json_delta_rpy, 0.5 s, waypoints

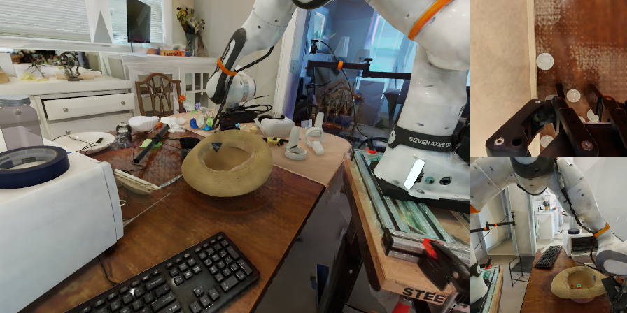R 577 -246 12, -2 1 -100, 44 90 0, 34. Camera 285 666 414, 24 -88 -42, -95 -30 7

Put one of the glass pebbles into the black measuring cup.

{"arm": {"position": {"x": 1.0, "y": -0.4, "z": 0.0}, "rotation": {"roll": 0.0, "pitch": -0.1, "yaw": 0.0}, "grip": 0.00}}
